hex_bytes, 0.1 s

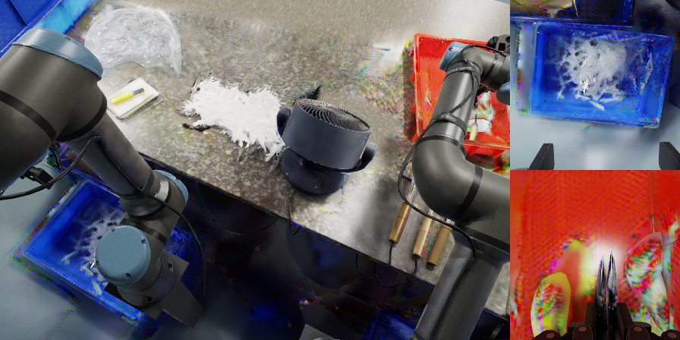R 692 945 778, 4 96 28, 99 1 -17, 21. L -640 1008 493, 0 100 0, 93 0 -37, 88. Camera 1022, 0 88 47, 100 0 0

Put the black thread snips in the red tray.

7F17FE844800800800FED80080080080080080000F
